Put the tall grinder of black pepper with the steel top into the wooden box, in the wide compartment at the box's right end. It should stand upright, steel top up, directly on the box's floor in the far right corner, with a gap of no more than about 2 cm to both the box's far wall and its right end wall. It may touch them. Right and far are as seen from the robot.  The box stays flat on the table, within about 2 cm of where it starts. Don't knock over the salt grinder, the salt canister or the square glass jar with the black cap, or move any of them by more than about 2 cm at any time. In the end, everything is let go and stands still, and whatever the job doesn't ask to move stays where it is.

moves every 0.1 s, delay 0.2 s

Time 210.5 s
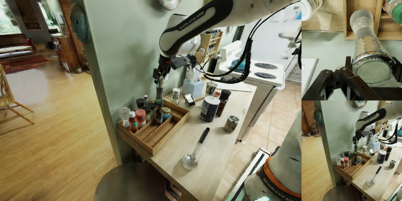C534 R513583425481597517433500425065e594486322

R495513505
R495512505
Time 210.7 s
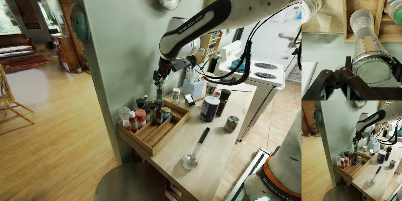C534 R514586425482597517433501425065e594486322

R495512505
R495513504
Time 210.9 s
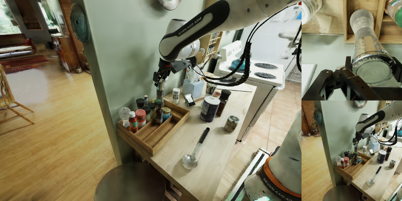C534 R514587425482597517433501425065e593486322

R496514504
R495511504
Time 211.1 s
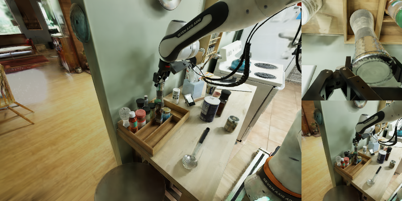C534 R514588425482597518433501425065e593486323

R495508505
R495506505
